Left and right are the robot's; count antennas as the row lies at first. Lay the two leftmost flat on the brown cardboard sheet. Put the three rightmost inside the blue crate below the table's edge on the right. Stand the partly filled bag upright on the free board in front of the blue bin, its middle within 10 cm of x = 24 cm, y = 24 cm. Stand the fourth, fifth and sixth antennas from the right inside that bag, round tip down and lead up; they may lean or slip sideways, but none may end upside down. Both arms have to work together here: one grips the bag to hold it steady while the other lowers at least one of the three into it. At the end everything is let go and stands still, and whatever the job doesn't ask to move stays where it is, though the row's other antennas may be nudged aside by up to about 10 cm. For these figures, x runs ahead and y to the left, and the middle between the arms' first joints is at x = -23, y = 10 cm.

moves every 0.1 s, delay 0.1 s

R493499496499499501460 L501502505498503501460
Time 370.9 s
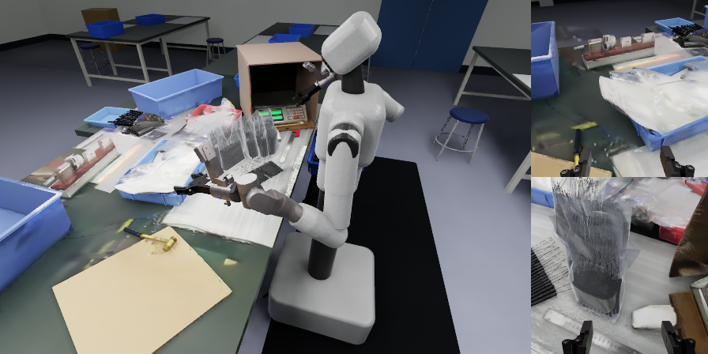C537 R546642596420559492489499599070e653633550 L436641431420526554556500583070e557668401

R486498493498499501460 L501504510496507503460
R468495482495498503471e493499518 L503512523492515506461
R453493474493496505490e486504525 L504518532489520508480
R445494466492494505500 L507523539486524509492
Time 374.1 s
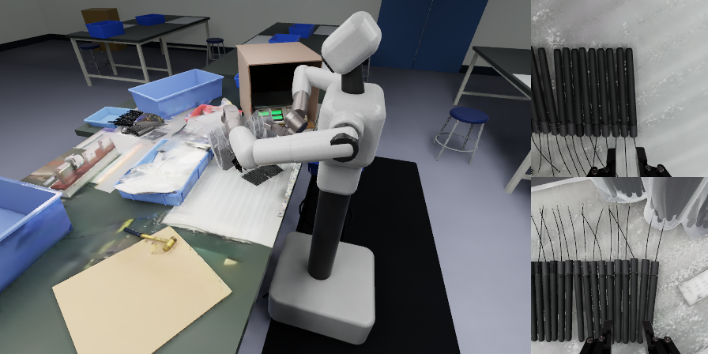C537 R519693531472594521576509564030e555605589 L480694519510600502429508430020e492618442

R504501501 L494499497
L497500499
hold
hold
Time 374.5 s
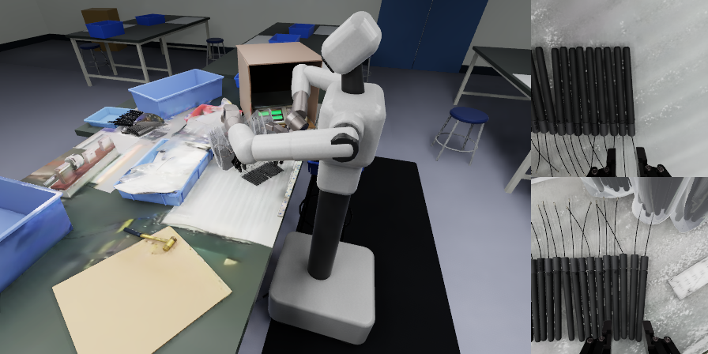C537 R521694531473594522577507563030e553603588 L478694519509600501429507430020e492615442

hold
hold
hold
hold
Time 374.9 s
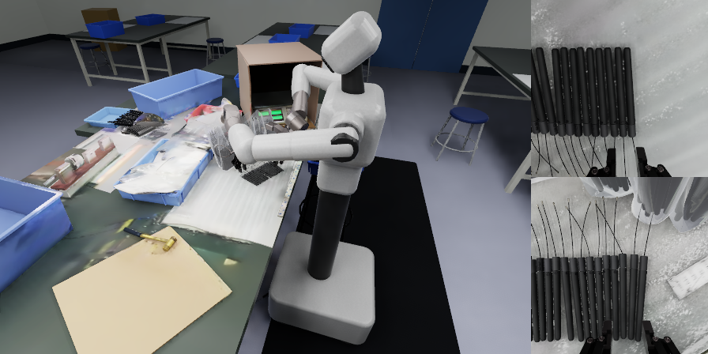C537 R521694532474594522577507563030e553603588 L479694519509600501429507430020e491615442

hold
L503499495500500500510
L507500491500499500510
R497501508502500502512 L512502481500499500507
R494501517505501504512 L517504475500499500500e489487471
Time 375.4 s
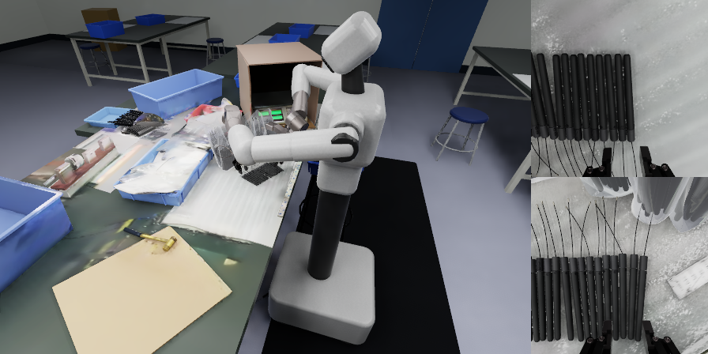C537 R521694532473594523577507563032e552603588 L480694517508600501430507429028e490615439

R491503526510503507509 L515508478500499500500e491484477
R488506530513503510500 L508509482499499502500
R492511519510501507500 L504512490
R498516507506500503500 L503515496e500495502
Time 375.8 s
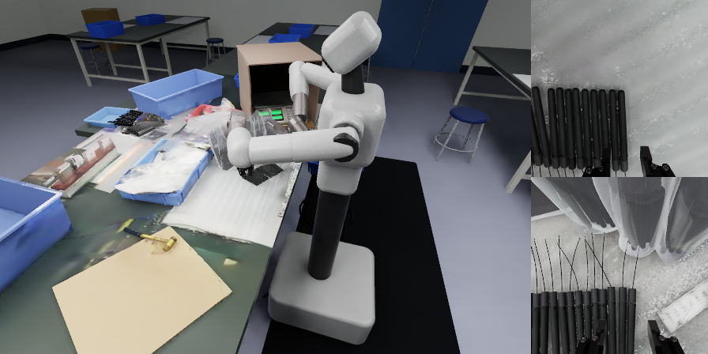C537 R518696541465587535579507561042e548599584 L485697510507600502431506428029e488611431

R500513501 L502513498e499492506
R501509500 L497508498
R500505501 L497503498
R502503503 L498502497
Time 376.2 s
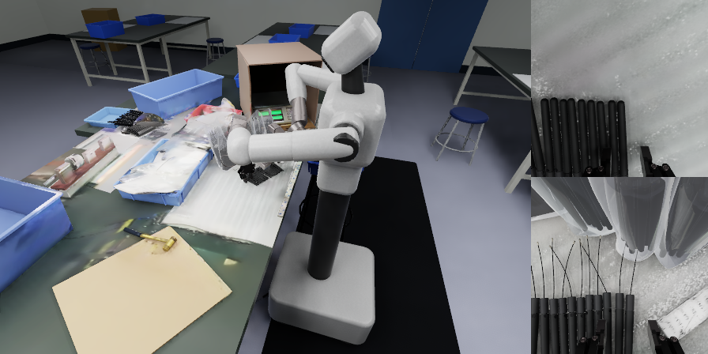C537 R518700542463585539579506561042e544600581 L485700509508600502431507428029e487610432

R506503505 L495502494e499491499
R509503508 L493502491e498490498
R511503509e510503509 L491502489
R512503509e510504509 L492502490
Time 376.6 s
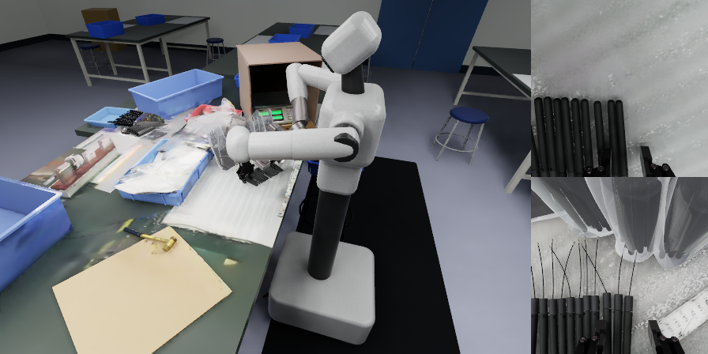C537 R518700543461584538578508562043e545600582 L484701508508600502431507428029e487607432

R509500505 L496498494
R506496502 L499494497498500500500
R498496497503501496500 L506495504497500502500
R489498492504500495500 L510498510495501505500
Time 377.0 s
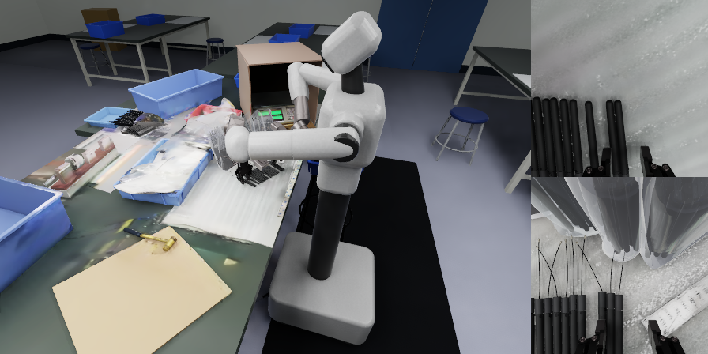C537 R521699545465585539579504561043e546600583 L482700506507600500432505427029e487606431

R486498493503499498500 L509500508497501503500e503491516
R492499497 L504499504e501492507
R497499499 L497499498
hold
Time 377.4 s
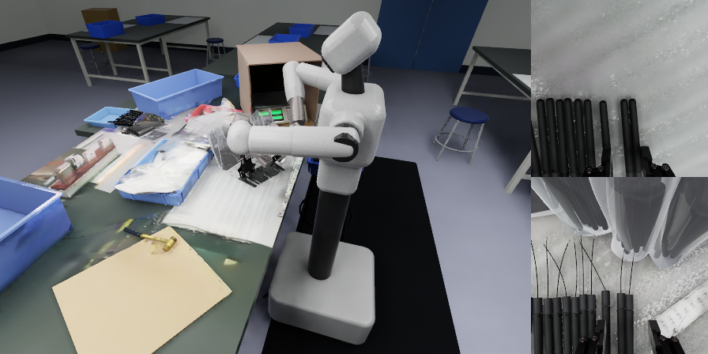C537 R519699543468585542579499561043e541597578 L485699509504600497431500428029e488604436

hold
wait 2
R497503499 L499501498
R495506498499500500500 L497502496
R498506499e503508503 L497502496
